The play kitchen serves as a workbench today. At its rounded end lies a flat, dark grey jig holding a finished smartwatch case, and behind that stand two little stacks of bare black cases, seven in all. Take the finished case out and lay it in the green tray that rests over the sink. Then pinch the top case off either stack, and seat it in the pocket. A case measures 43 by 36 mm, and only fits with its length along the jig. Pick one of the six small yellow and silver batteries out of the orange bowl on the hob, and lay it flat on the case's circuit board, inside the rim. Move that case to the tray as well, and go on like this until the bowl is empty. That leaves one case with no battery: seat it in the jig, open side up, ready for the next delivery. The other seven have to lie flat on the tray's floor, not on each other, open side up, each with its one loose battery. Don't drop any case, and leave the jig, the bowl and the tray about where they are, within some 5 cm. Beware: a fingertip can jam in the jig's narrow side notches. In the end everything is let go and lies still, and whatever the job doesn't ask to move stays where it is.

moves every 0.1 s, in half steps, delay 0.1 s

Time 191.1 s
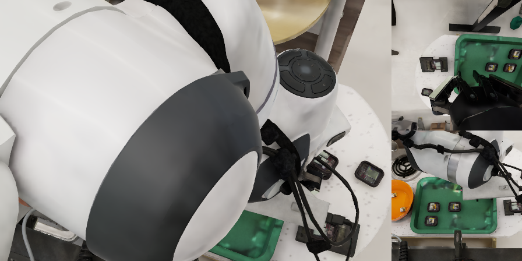C561 R522725348499600501404499528041e480568296

R317450542
R323450542497504497500
R326450543
R329452544497504497500
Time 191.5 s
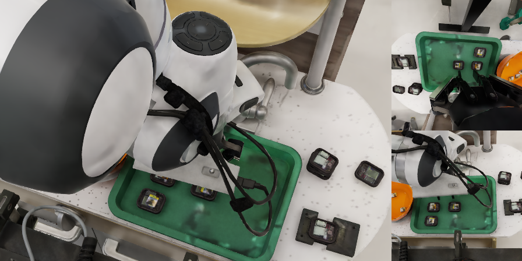C561 R491721360499600501404498527041e464563301

R334454542
R362470531497504497500
R386486520497504497500
R433502504494506496500
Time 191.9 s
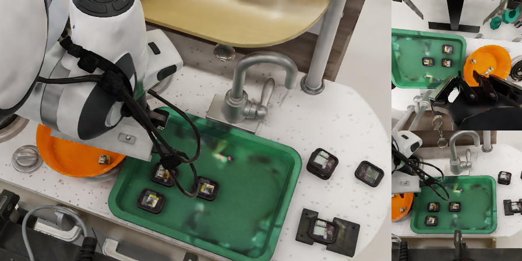C561 R468719369498600502403498526041e452562304

R470516494494506496500
R498516488494506496500
R511512489496506495500
R512506493499506496500
